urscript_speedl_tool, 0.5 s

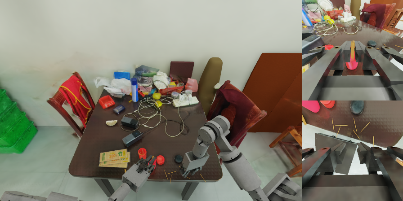R 186 768 283, -1 100 0, 96 0 29, 27. L 0 798 371, 49 42 76, 84 -1 -54, 9. Base. Camera 900, 0 68 73, 100 0 0

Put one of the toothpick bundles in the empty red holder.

speedl(in_tool([0.000, 0.000, 0.000, 0.00, 0.00, 0.00]), a=5) # right
rq_move(155) # right
speedl(in_tool([-0.006, -0.002, 0.002, 0.00, 0.00, 0.00]), a=5) # left
rq_move(236) # left
set_base([0.000, 0.000, 0.000])
